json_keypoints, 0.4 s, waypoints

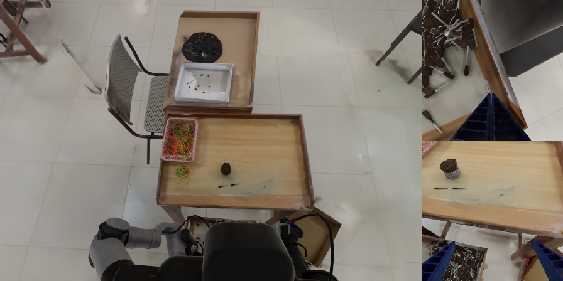R 238 -212 104, 80 14 -58, 18 -98 0, 103. L 95 115 -143, -25 -26 -93, -90 42 13, 4. Camera 73 36 1221, 42 1 -91, 2 -100 0
{"right": {"points": [142.3, -229.8, 174.0, 227.2, -151.8, 103.9, 249.2, -273.2, 103.9]}, "left": {"points": [125.6, 146.1, -31.3, 84.3, 119.7, -141.5, 106.0, 109.6, -144.6]}}

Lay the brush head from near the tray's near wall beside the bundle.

{"left": {"points": [208.8, 139.4, 79.7, 181.3, 104.1, -32.1, 200.7, 99.9, -33.8]}}
